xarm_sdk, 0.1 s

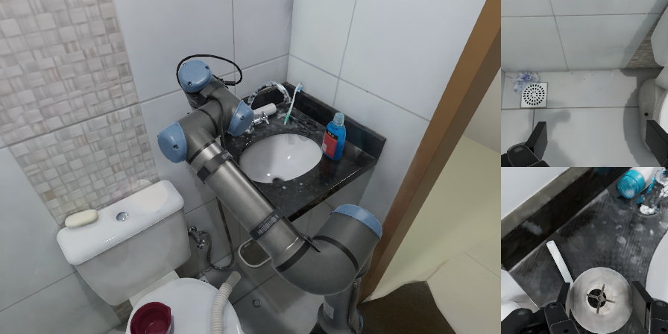R 615 -391 94, 37 -33 -87, -66 -75 0, 57. L 371 363 -70, 47 1 -88, 2 -100 0, 88. Camera -118 1 701, 60 -43 -68, -58 -81 1
right.set_servo_cartesian([614.8, -391.1, 94.5, 180.0, -29.7, -41.2])
right.set_gripper_position(551)
left.set_servo_cartesian([371.4, 363.4, -70.3, -179.7, -28.3, 0.8])
left.set_gripper_position(849)

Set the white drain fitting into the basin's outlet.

right.set_servo_cartesian([614.8, -391.1, 108.8, 180.0, -29.7, -41.2])
right.set_gripper_position(159)
